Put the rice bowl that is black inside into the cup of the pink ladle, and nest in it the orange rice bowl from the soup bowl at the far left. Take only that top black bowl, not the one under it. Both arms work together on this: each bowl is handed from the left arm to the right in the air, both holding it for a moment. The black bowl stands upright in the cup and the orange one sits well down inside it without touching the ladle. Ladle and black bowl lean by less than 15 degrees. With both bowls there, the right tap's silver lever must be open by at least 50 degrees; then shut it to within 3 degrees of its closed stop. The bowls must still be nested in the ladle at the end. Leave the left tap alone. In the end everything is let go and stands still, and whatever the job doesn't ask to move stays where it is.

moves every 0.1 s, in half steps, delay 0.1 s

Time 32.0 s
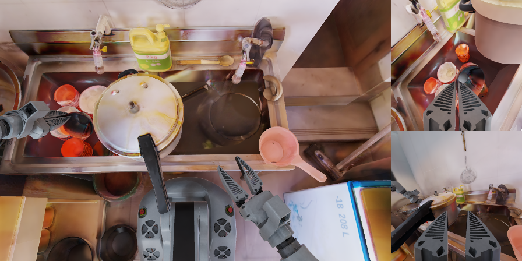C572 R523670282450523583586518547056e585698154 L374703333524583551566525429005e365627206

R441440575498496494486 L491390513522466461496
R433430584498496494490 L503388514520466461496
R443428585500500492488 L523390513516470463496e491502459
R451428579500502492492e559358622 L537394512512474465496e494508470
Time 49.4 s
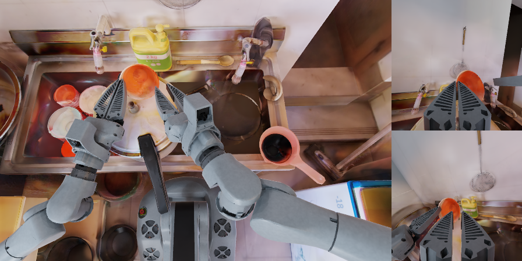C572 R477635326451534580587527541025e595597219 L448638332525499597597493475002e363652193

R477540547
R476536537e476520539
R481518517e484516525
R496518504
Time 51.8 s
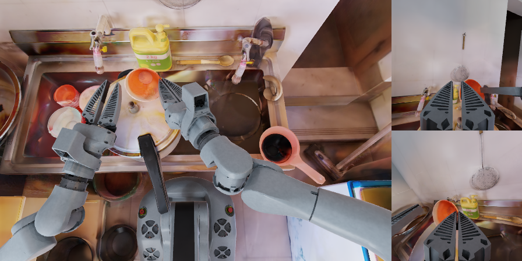C572 R476644335452534581587525542002e594603224 L444632326525495597597494475024e361650185

R604506496527512486498 L436502532494500500500
R619514493517506487498e572564430 L446494531e502512498
R625518494507502488498e576582413 L462500524e504520504
R635538492493498492498 L481496513
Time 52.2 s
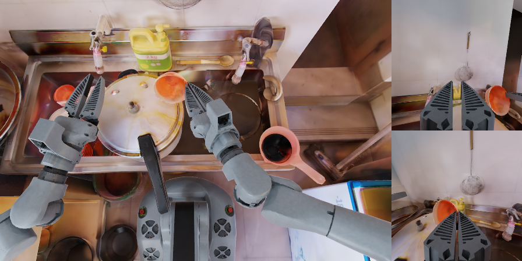C572 R497649334459528587591509540002e604612214 L433631330525498597597493475024e361652181

R631542490484494495498 L492496505
R631528492480492497498
R629528488474492496498 L498504502
R631530482466496498498 L498504502e504518506
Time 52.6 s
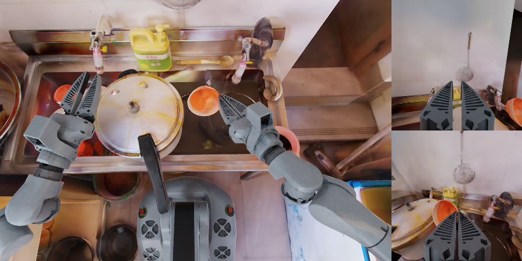C572 R522661330456542579589511544002e613624197 L432630331525498597597493475024e361653182

R630536478460496498498 L498504502e504518506
R626536470456500497498
R626534466452504497498
R623534458450508495498
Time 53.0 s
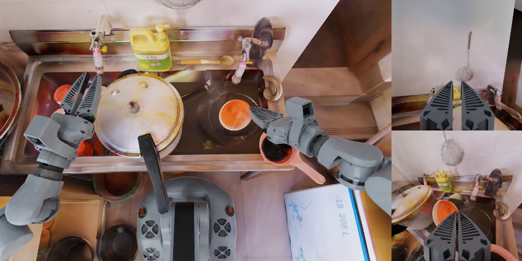C572 R548672323455565561589524540002e613621197 L431630332525498597597493475024e361655182

R623536454448512493498
R618538445448516491498
R620542443449522487498
R612546441453526483498
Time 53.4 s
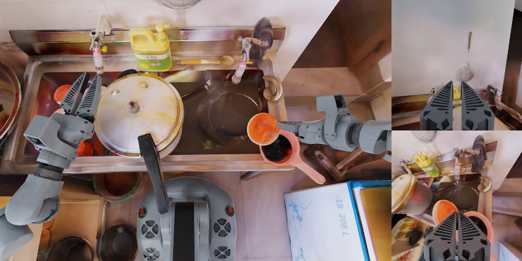C572 R572679312462585537592532521002e607609206 L431630332525498597597493475024e361655182

R602546442459528481498
R565544458473520486498
R538540476485514491498
R515524491494506496498e494488504
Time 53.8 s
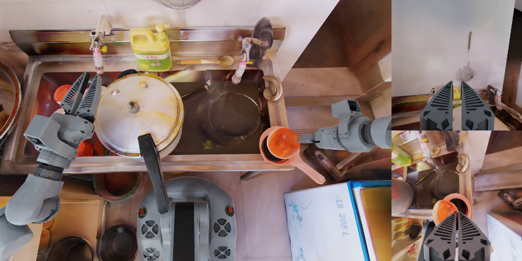C572 R589689302476595519597525498002e601604215 L431630332525498597597493475024e361655182

R506506498e496486500
R495488510
R496490508
R498494506
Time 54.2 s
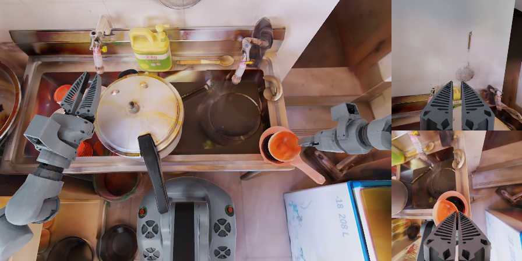C572 R591692301478596517597523496002e601603215 L431630332525498597597493475024e361655182

R498494506
R498496504
hold
hold
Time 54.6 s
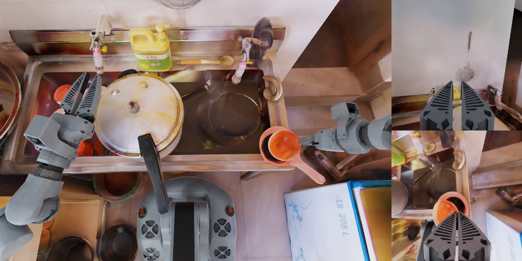C572 R591691301478596518597523496002e601603215 L431630332525498597597493475024e361655182

hold
R502518502500508504498
R506536504500514508498
R514556503498514506498
R512566501498510504498
R508568497498506502498
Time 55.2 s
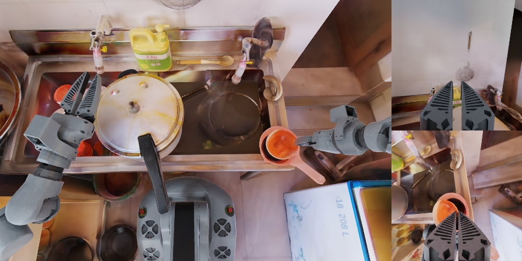C572 R591698303475595520596527489002e602606215 L431630332525498597597493475024e361655182

R504566494
R502550494
R502538494
R502522496
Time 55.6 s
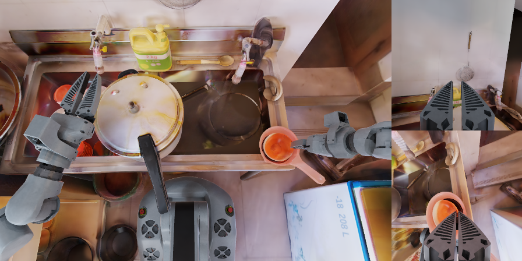C572 R592708303475595520595528487002e604610214 L431630332525498597597493475024e361655182

R502514496
R502508496
R502506496
R502506496
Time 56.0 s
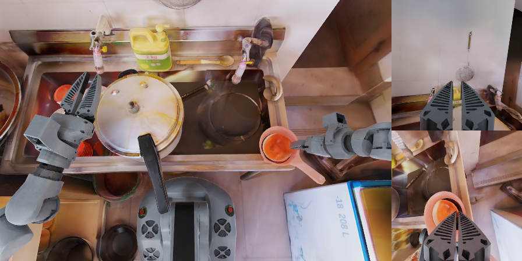C572 R592709302475595520595528487002e604611214 L431630332525498597597493475024e361655182

R502506496
R502504496
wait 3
R498502500500500500514
R494502500500500500512
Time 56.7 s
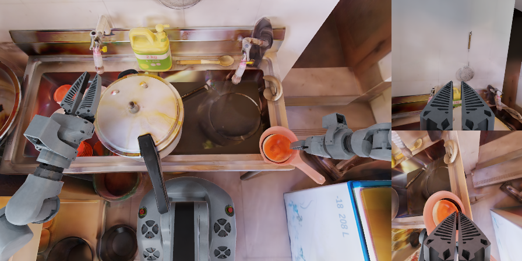C572 R592710302475595520595528487003e604611214 L431630332525498597597493475024e361655182

R498478500500500500509
R504454500
R506436506
R505428508504498498500
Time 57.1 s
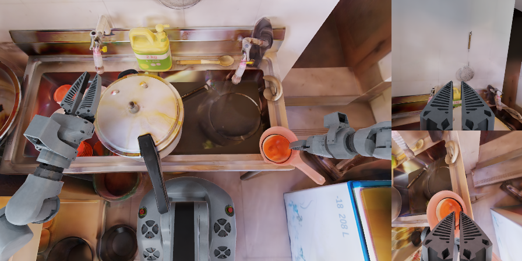C572 R591706301474595519595528486012e604609214 L431630332525498597597493475024e361655182

R479430541518496495506
R455432573533494492506
R436446596545492493507
R427458608551490491505
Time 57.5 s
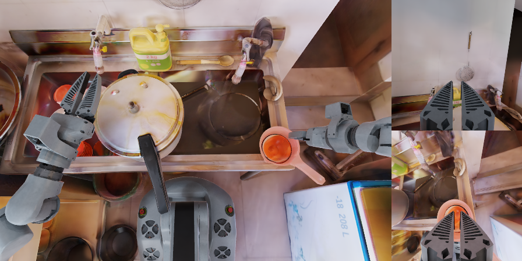C572 R586695311478592532596525493017e605606210 L431630332525498597597493475024e361655182

R423462609553488491507e530552462
R425460610555488491505e526562476
R428468600553490493506
R426460598553488491505
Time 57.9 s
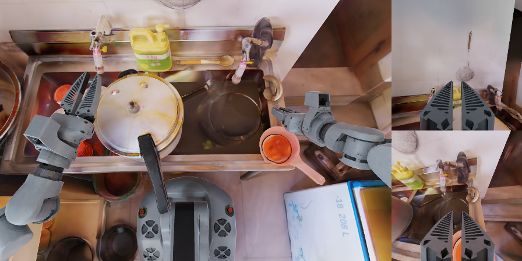C572 R571687334480576562598518509024e610613203 L431630332525498597597493475024e361655182

R422446597553488491505
R422448595551488491500
R428460590543490493500
R435474582536492494500
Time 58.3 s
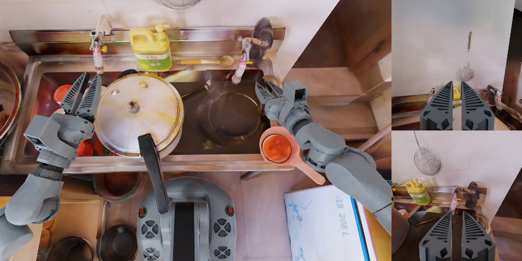C572 R557676354479549584598506521029e610618206 L431630332525498597597493475024e361655182

R454494565522494495500e479522551
R471510550510496497500e479520545
R490516525
R496506508
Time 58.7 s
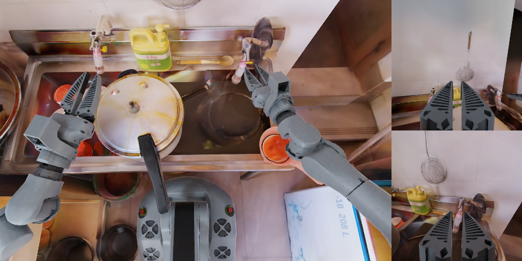C572 R549674366477538590597500525029e606621214 L431630332525498597597493475024e361655182

R498494504
R498490504
R496490504
R496490504
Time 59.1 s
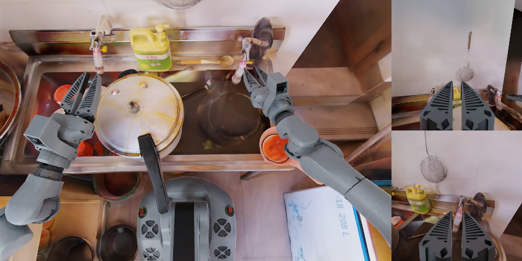C572 R549675366477538590597500525029e606621215 L431630332525498597597493475024e361655182

R498492504
R500496502
hold
hold
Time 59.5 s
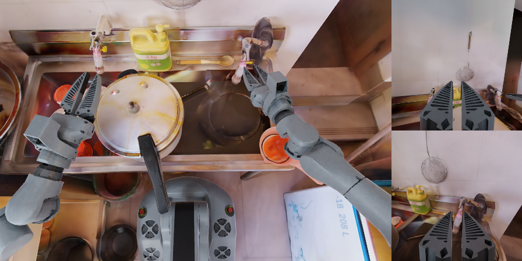C572 R548675367477537590597500525029e605621216 L431630332525498597597493475024e361655182

hold
R499500520
R500502540
R499508544
R500512538
R504508528
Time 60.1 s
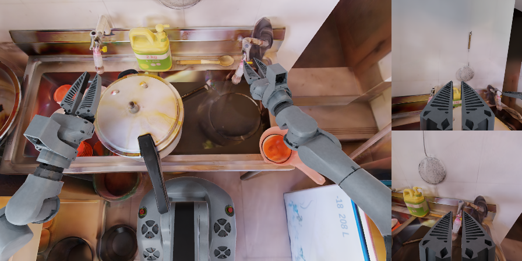C572 R548674374477537590597499526029e602621220 L431630332525498597597493475024e361655182

R511508523498498500500
R519506513498494500500
R526508508498492500500
R532508506498490500500e504518498
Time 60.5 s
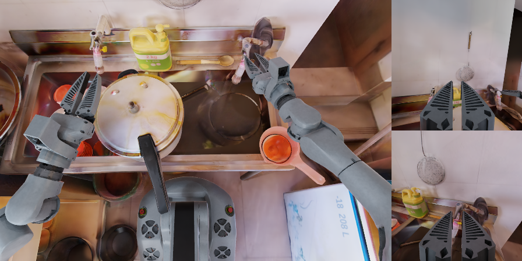C572 R550673379473536589596499529029e600622223 L431630332525498597597493475024e361655182

R536512506498488500500e502522500
R535514510498488500500
R531514514498486500500
R523510517498484498500
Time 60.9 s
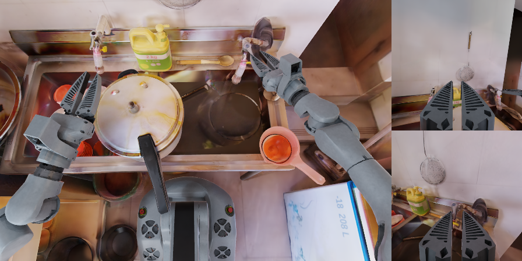C572 R555674381464536586592500538029e600625224 L431630332525498597597493475024e361655182

R521510521498484498500
R513510523498484500500
R509512523498486500500
R503514514498494500500
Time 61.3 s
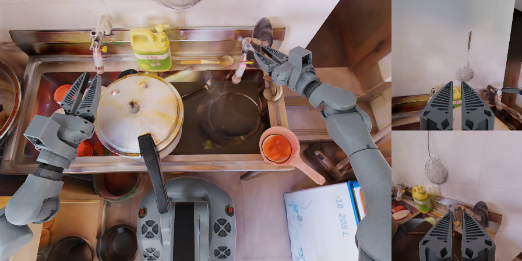C572 R559673385454536581587499550029e595629230 L431630332525498597597493475024e361655182

R500514504
R498506500
hold
hold
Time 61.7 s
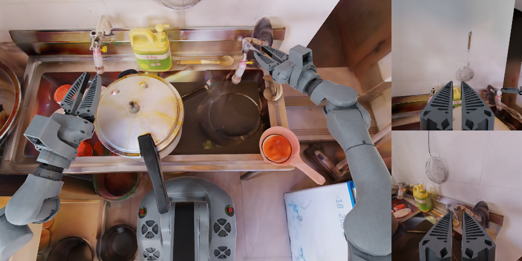C572 R559675386453537580586499551029e592632233 L431630332525498597597493475024e361655182

hold
hold
R495502492498504500500
R487500483500506500500
R483494479500508500500
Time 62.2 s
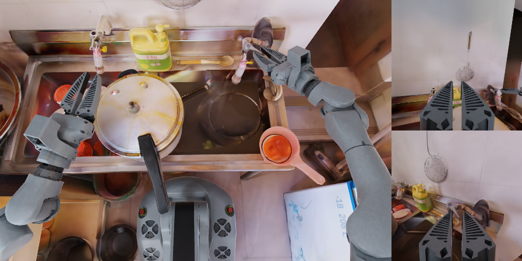C572 R558676385454538581587500549029e593631231 L431630332525498597597493475024e361655182

R485490479502508500500
R481490477502510498500
R481490479502512498500
R477486481502512500500
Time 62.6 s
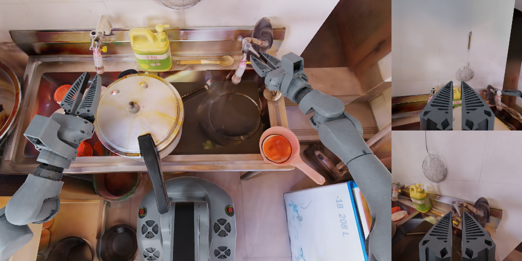C572 R555677381461538584591500542029e599627226 L431630332525498597597493475024e361655182

R477488485502512500500
R475490486502512500500
R473490488502512500500
R472492492500510502500
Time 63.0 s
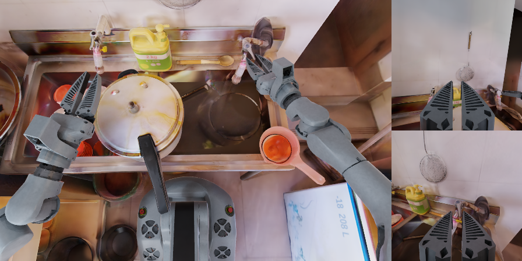C572 R551676378470538588594499533029e601624223 L431630332525498597597493475024e361655182

R472492494500508502500
R474490498502508500500e498506504
R474488500502508500500e496506506
R488508495
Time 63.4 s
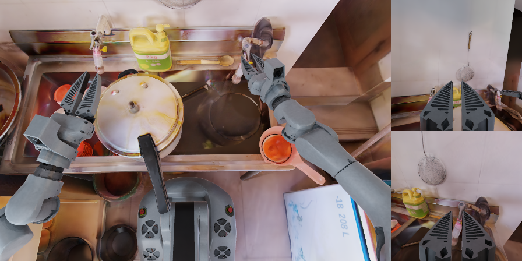C572 R546674378476537590597500526029e600624223 L431630332525498597597493475024e361655182

R492506496
R494502498
R494502498
R494502498
R494500498
R494500498
R496500498
R496500498
R496500498
R496500500
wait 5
R509500491
R519500483
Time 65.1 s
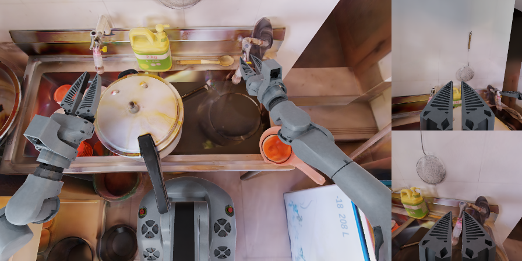C572 R546675377477538590597500524031e601624223 L431630332525498597597493475024e361655182

R518496463
R513488449
R508472436
R508460428
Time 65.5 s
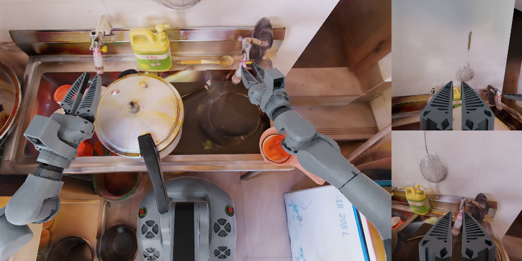C572 R547676368477539589597500525031e605625216 L431630332525498597597493475024e361655182

R510458440e530514442
R511460459e521516455
R511476481
R508484497
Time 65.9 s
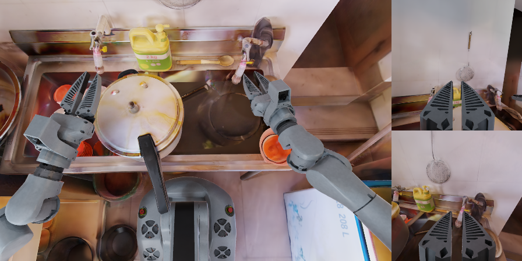C572 R547670357476539589597500525031e610626207 L431630332525498597597493475024e361655182

R508488504
R508490504
R508490504
R508490504
R506494504
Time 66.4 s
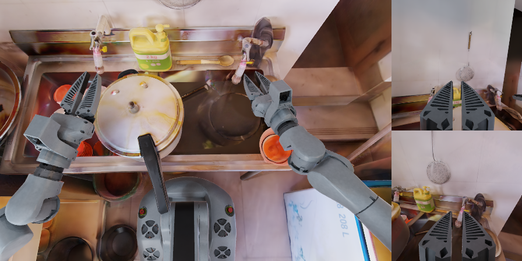C572 R547669356477538589597500525031e611626206 L431630332525498597597493475024e361655182

R504496502
R502498502
hold
hold
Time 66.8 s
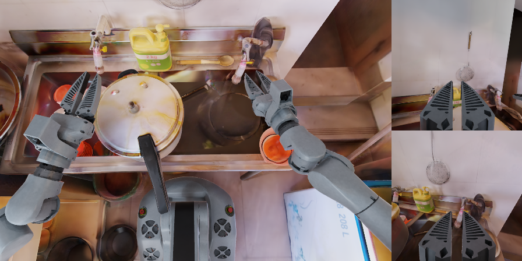C572 R548669356477538590597500525031e611626206 L431630332525498597597493475024e361655182

hold
hold
hold
hold
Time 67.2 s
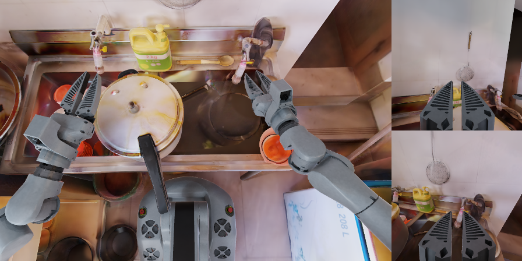C572 R548669357477538590597499525031e610626206 L431630332525498597597493475024e361655182

hold
hold
hold
hold
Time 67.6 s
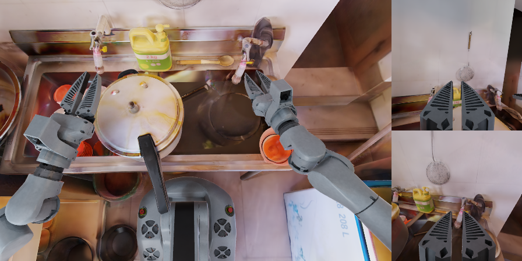C572 R548669357477538590597499525031e610626206 L431630332525498597597493475024e361655182

hold
hold
hold
hold
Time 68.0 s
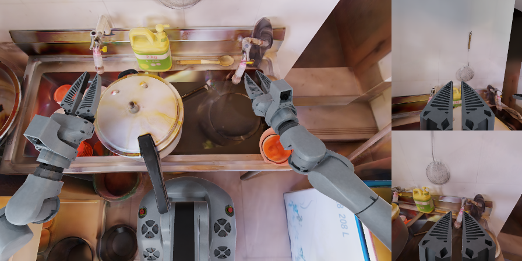C572 R548669357477538590597499525031e610626206 L431630332525498597597493475024e361655182

done
